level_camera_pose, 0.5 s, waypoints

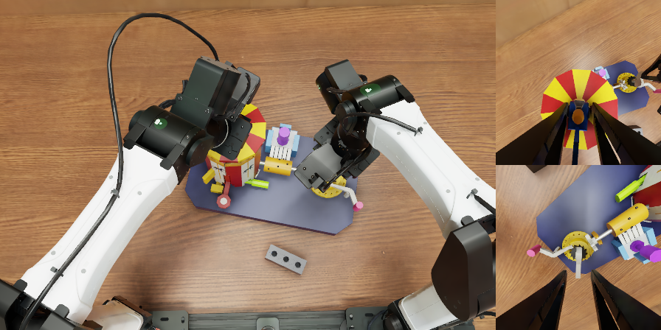R 168 756 270, 0 100 1, -68 -1 74, 34. L -31 661 307, 25 84 48, 87 2 -49, 34. Camera 886, 0 94 33, 100 0 0
R542689318500600501432499574034 L492665327525584548587502451034

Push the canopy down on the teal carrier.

R542689318499600501433499574034 L491676324521590538587501450035
